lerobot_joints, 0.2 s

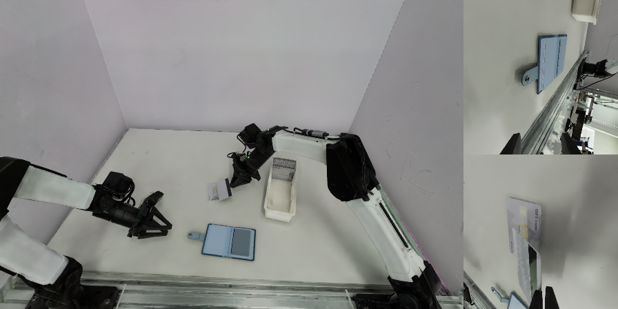R joints 39 144 123 -51 -31 31, 374 16 52, -12 57 -81, 18 -79 -58, 1. L joints -12 85 25 -13 61 -20, 179 211 65, -6 -88 -47, -2 -47 88, 34. Camera -183 19 664, 76 0 -65, 2 -100 2
{"right_j1.pos": 39.1, "right_j2.pos": 144.0, "right_j3.pos": 123.3, "right_j4.pos": -51.4, "right_j5.pos": -31.2, "right_j6.pos": 31.4, "right_grip.pos": 1, "left_j1.pos": -12.0, "left_j2.pos": 84.6, "left_j3.pos": 24.7, "left_j4.pos": -12.6, "left_j5.pos": 60.7, "left_j6.pos": -20.5, "left_grip.pos": 36}

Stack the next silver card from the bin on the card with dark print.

{"right_j1.pos": 39.6, "right_j2.pos": 148.7, "right_j3.pos": 131.3, "right_j4.pos": -50.4, "right_j5.pos": -34.4, "right_j6.pos": 36.5, "right_grip.pos": 0, "left_j1.pos": -12.0, "left_j2.pos": 84.6, "left_j3.pos": 24.7, "left_j4.pos": -12.6, "left_j5.pos": 60.7, "left_j6.pos": -20.5, "left_grip.pos": 36}
